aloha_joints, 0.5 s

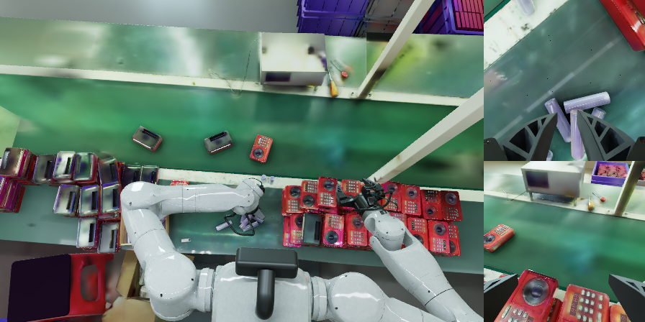R joints -6 21 -29 -132 72 9 -11, 366 -315 226, 79 21 -58, 27 -96 1, 89. L joints 30 -55 5 -112 -129 45 67, 288 31 76, 6 -9 -99, -63 -78 3, 30. Camera 29 48 1366, 33 2 -94, 7 -100 0
[0.521, -0.968, 0.090, -1.951, -2.246, 0.779, 1.167, 0.33, -0.110, 0.362, -0.503, -2.305, 1.262, 0.164, -0.186, 0.99]

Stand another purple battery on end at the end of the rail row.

[0.295, -1.368, 0.311, -1.486, -2.937, 0.892, 1.385, 0.34, -0.110, 0.362, -0.503, -2.305, 1.262, 0.164, -0.186, 0.99]
